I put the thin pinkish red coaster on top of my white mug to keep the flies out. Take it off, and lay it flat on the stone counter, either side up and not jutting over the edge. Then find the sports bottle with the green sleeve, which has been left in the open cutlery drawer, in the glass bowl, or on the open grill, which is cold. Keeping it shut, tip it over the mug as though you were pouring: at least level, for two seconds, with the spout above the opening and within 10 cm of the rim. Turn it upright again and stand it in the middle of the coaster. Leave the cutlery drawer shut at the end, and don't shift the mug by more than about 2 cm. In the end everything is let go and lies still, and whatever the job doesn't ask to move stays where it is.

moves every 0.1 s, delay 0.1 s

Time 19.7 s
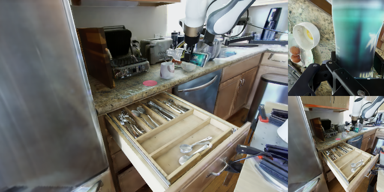C528 R565553459520584550458554427062e624439354

R505495527494503479490
R503498516494501484490
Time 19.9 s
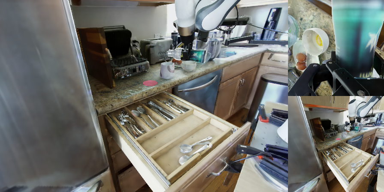C528 R566552464534582546465556425062e622441363

R501499510496501490490
R500499502499500495490
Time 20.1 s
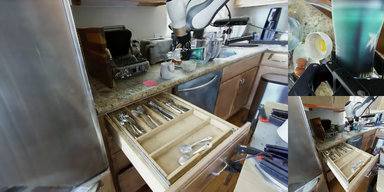C528 R566552466539581543468556424062e620442368

R500498500
hold
